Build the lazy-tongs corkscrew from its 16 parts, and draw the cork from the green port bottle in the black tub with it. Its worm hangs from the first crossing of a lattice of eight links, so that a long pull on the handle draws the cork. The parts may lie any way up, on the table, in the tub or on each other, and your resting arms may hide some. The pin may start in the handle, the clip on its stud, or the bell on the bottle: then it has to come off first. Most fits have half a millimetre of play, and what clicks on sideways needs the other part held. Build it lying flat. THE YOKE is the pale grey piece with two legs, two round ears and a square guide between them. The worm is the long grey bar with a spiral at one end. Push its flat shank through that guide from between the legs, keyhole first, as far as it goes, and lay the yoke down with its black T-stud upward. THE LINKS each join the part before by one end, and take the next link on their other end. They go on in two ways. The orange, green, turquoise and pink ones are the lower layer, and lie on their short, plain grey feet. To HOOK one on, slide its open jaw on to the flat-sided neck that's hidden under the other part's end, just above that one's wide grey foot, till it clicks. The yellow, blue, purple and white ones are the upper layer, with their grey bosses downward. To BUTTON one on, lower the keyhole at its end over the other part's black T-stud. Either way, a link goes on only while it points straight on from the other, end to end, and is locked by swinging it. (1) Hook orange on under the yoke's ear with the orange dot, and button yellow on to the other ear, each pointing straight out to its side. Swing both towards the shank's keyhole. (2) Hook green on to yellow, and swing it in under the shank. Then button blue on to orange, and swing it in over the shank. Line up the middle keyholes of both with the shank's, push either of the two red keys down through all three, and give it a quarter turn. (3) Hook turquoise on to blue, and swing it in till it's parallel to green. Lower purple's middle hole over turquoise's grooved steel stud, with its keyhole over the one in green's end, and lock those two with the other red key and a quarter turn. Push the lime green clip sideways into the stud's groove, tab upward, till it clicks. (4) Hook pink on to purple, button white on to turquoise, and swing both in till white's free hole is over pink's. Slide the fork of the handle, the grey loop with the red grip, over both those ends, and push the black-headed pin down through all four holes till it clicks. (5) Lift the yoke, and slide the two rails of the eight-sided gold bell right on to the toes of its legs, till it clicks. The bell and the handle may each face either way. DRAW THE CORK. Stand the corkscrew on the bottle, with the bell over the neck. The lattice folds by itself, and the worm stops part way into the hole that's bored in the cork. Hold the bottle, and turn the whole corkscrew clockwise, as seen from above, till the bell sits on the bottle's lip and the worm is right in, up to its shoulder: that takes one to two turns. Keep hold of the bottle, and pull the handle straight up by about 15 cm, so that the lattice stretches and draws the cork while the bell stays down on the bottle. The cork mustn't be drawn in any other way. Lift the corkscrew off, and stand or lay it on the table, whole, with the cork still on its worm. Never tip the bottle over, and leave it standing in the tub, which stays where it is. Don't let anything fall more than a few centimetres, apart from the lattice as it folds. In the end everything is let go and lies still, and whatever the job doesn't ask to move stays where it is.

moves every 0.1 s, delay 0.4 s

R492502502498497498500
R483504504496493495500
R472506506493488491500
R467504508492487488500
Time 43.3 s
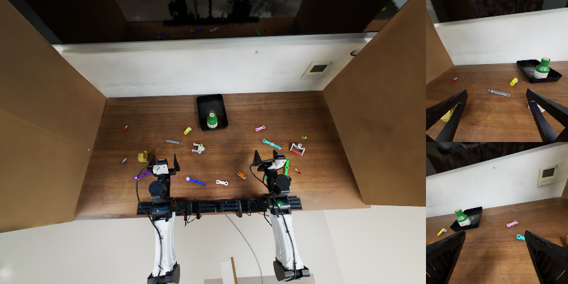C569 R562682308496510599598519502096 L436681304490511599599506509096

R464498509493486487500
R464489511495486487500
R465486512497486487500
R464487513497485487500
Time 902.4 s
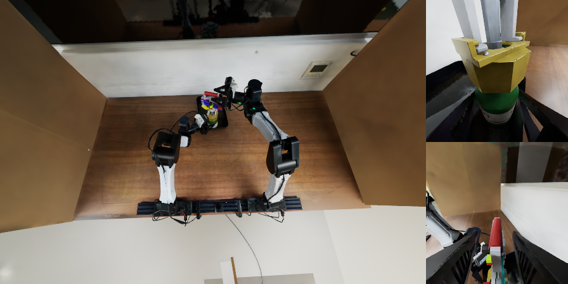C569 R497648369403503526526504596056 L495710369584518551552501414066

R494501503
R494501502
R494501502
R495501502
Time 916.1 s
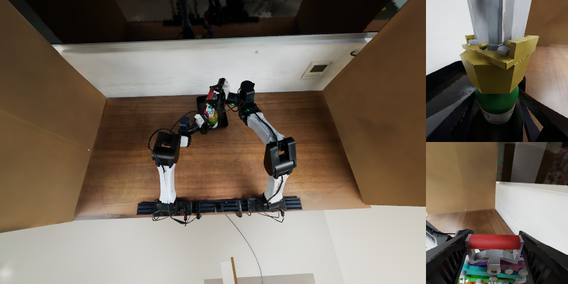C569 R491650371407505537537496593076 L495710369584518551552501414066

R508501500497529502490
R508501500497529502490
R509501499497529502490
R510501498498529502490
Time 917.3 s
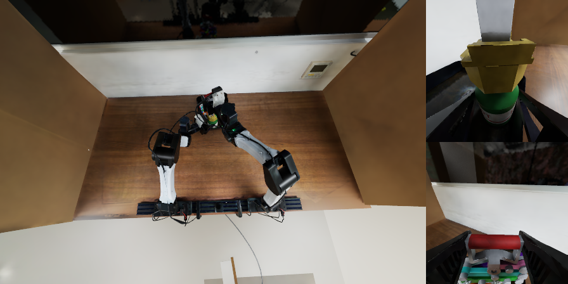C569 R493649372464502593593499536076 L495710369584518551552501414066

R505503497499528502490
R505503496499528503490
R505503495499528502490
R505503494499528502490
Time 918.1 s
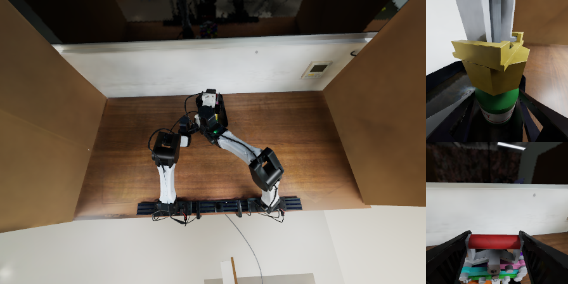C569 R496649373519503598598499481076 L495710369584518551552501414066

R499503494501504501490
R498503495
R497503495500501500521
R497503496499501500521
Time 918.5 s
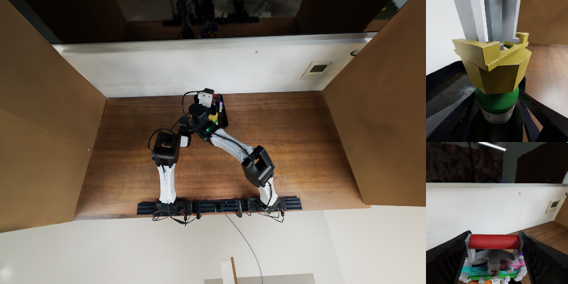C569 R497649373537503593593500463076 L495710369584518551552501414066

R497503497499501500518
hold
R504497502
R504495502
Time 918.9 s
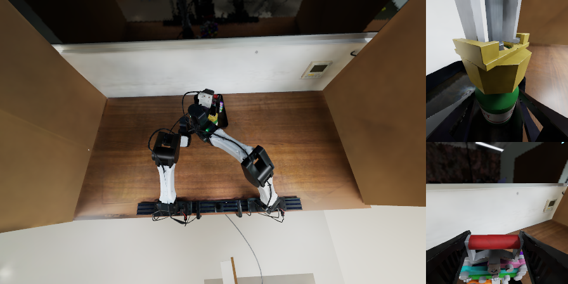C569 R497649372539503592592501461087 L495710369584518551552501414066

R499494489501499500500
R493493476501498500500
R490493462500495500500
R489491453500491499500
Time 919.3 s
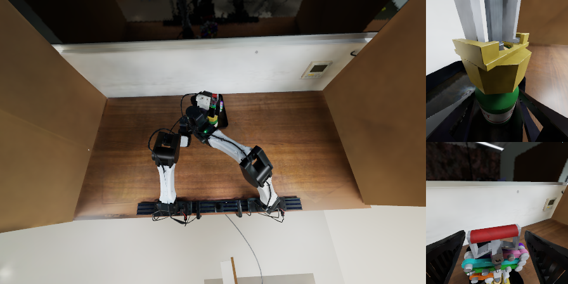C569 R495651370539504592592500461096 L495710369584518551552501414066

R495484457501492502500
R507483472502487502500
R515488483502482501500
R515494489501476500500
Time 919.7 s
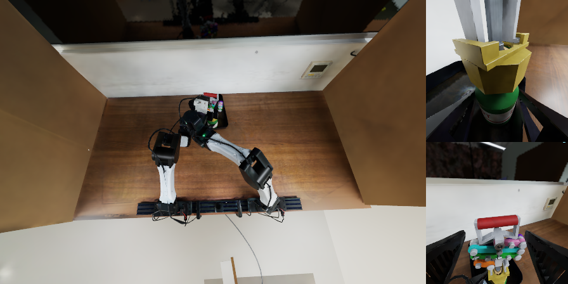C569 R492653364536504593593499464096 L495710369584518551552501414066

R512495492500472498500
R510495494501470497500
R508495493502468498500
R506496492502467497500
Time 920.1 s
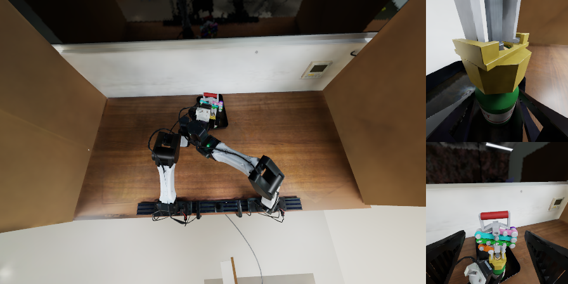C569 R493650355525503597597503475096 L495710369584518551552501414066

R505497492501466497500
R504497491502466497500
R503497490502465497500
R502499490503465496500
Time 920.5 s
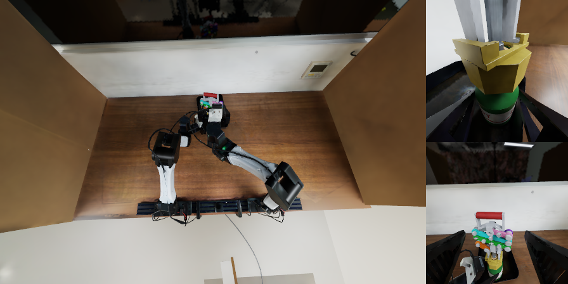C569 R499649354501503600600503499096 L495710369584518551552501414066

R502500489503464496500
R501501489503464497500
R500501488503463497500
R499500488503463497500
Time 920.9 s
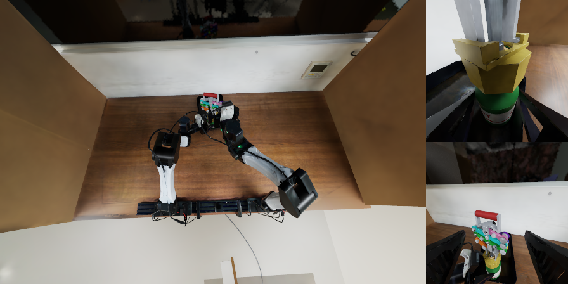C569 R505649356475504597597503525096 L495710369584518551552501414066

R497501488503463497500
R495502492503463497500
R495500496503463497500
R496498497504464497500
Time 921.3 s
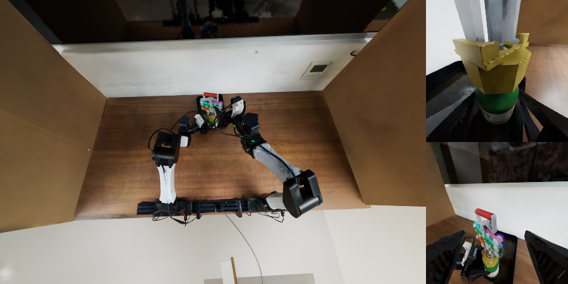C569 R511649358450503586587503550096 L495710369584518551552501414066

R496497495504465498500
R495498490504472498500
R496500490503475498500
R497499491503478498500
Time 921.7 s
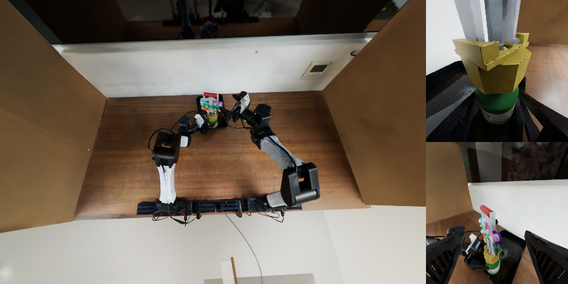C569 R514650361427504568569504573096 L495710369584518551552501414066

R500499495503480498500
R501500495503482499500
R501500496504483499500
R502500496503483499500
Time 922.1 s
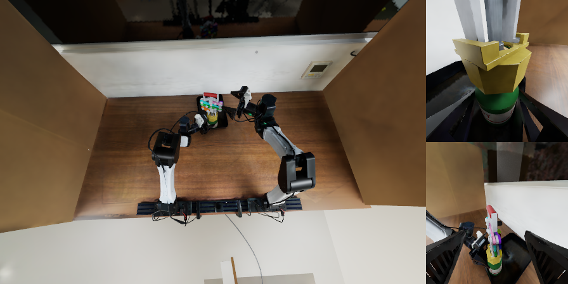C569 R514650363413504549549503587096 L495710369584518551552501414066

R502501496503484499500
R502500494504488499500
R501500492504492499500
R501499492503494499500
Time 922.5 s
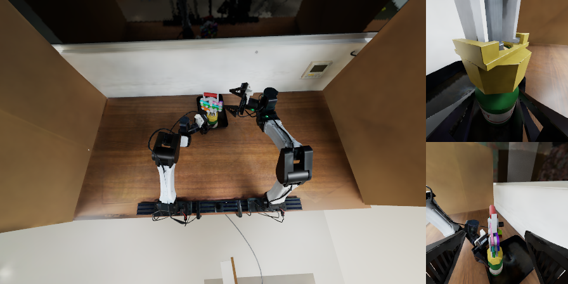C569 R514650365407504536536503593096 L495710369584518551552501414066

R502499494503496500500
R502498495503496500500
R502499495503497500500
R502500496502497500500
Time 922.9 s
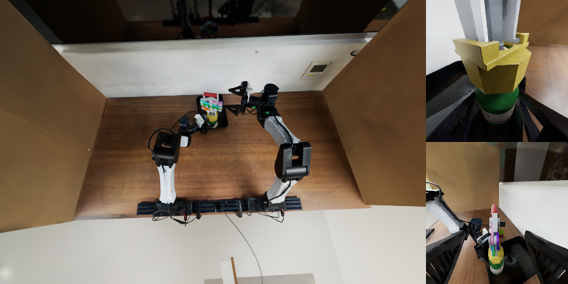C569 R514651365404504528528503596096 L495710369584518551552501414066

R501501497
hold
hold
hold
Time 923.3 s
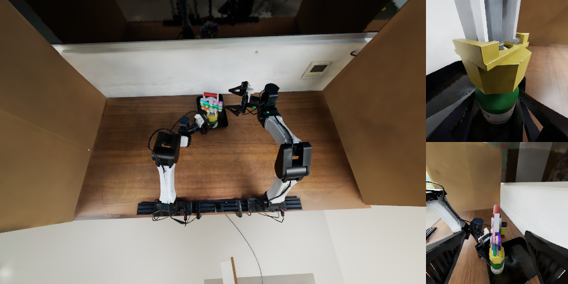C569 R515650364403504526526502597096 L495710369584518551552501414066

hold
hold
R500502501
R500502501
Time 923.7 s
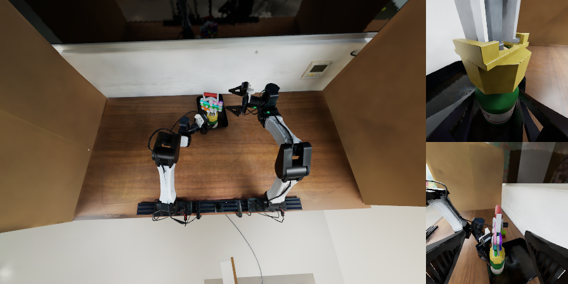C569 R515650363403503524524500597096 L495710369584518551552501414066

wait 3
R489500503499500500460
R477499506498498500460
R467497511497498500480
R460494510498498501500
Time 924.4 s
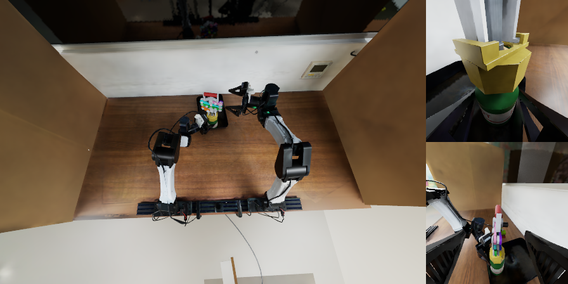C569 R515650364403503524524500597096 L495710369584518551552501414066

R462492510
R474493508498501501500
R479493508
R481493507
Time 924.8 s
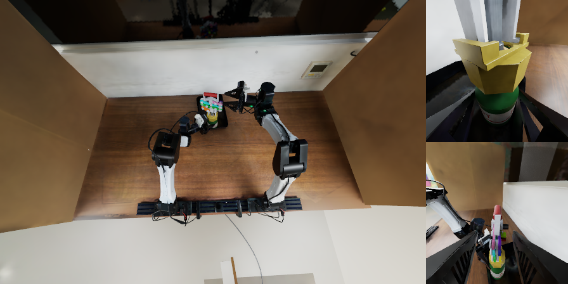C569 R509651366402504521521502598056 L495710369584518551552501414066

R481494506
R481495505
R484495504497501500500
R487495504
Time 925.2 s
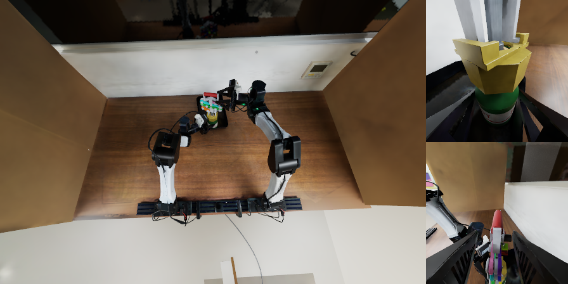C569 R501651368402503520520501598056 L495710369584518551552501414066

R487495503
R486495503
R485496503
R488496502
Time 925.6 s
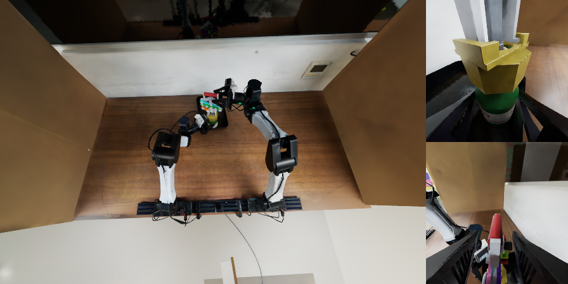C569 R497651369402504520520502598056 L495710369584518551552501414066

R491496502
R493495501
R493495501
R494495501
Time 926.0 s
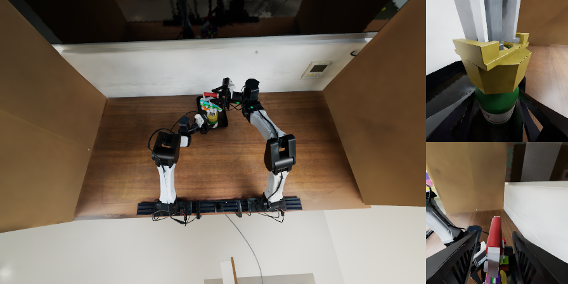C569 R495651369402504520520502598056 L495710369584518551552501414066

R493495501
R494496500
R497498500
hold
hold
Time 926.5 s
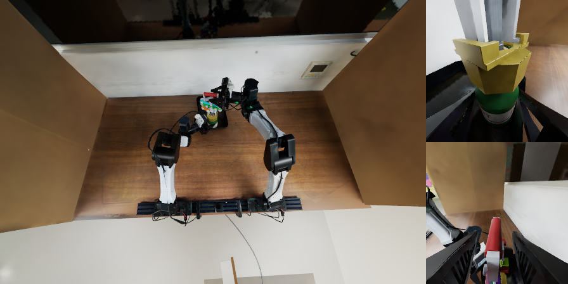C569 R494651370402504520521502598056 L495710369584518551552501414066

hold
R500499500500500501460
R500499500501500501460
R500500500501500500466
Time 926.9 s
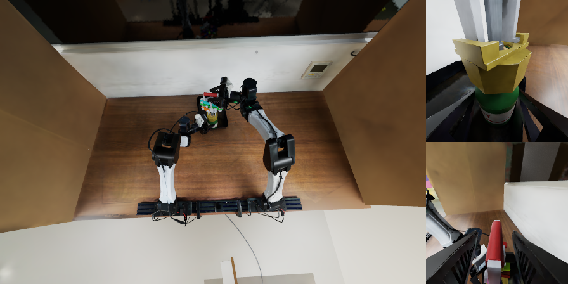C569 R493650370402504521521504598056 L495710369584518551552501414066

R500501500501500500482
R500500500501500500483
R500501500501500500483
R501499499502504500490
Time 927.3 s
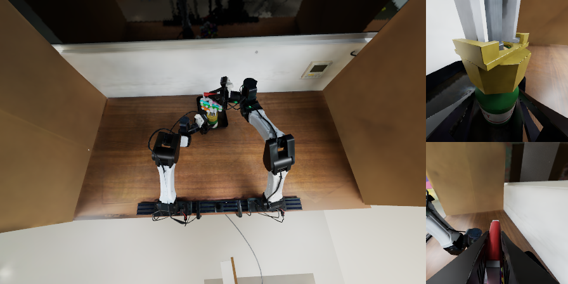C569 R493650370402504521521504598018 L495710369584518551552501414066

R502498498503509500490
R502500497502516499490
R503499496501522499490
R503499498500525499490
R504499500500527500490
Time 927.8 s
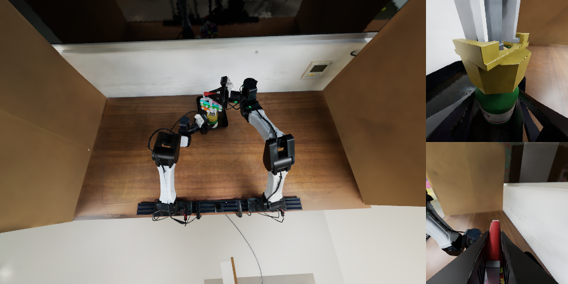C569 R493650370403503523523502597018 L495710369584518551552501414066

R504500501499528500490
R505500501499529500490
R506500501498529501490
R507500501498530501490
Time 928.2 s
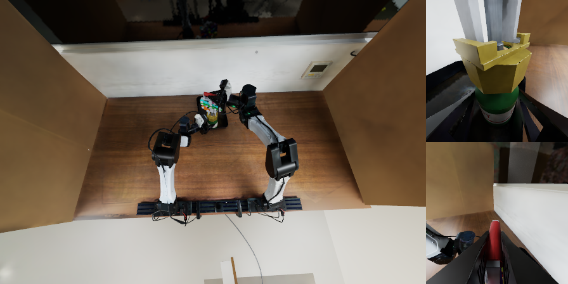C569 R493650370409502541541500591018 L495710369584518551552501414066

R508500501498530502490
R509501501497531502490
R511501501497531502490
R512501500497531503490
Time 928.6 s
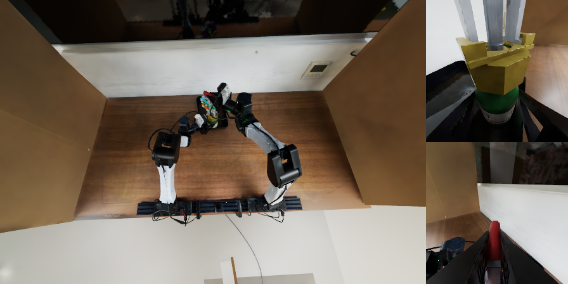C569 R492649370422502563563499578018 L495710369584518551552501414066

R513501500497531503490
R514502499497532503490
R516502499497532503490
R517502500497533504490
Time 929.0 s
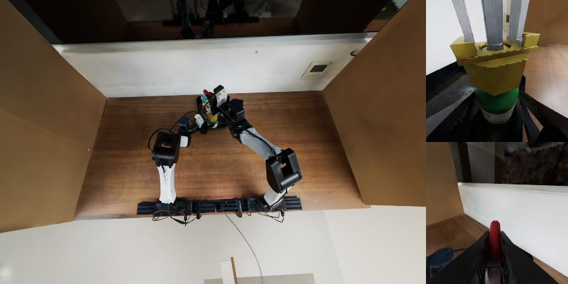C569 R491649371441502581581498559018 L495710369584518551552501414066

R516502501498532503490
R515502503498531502490
R514502502498528502490
R514502501498525502490
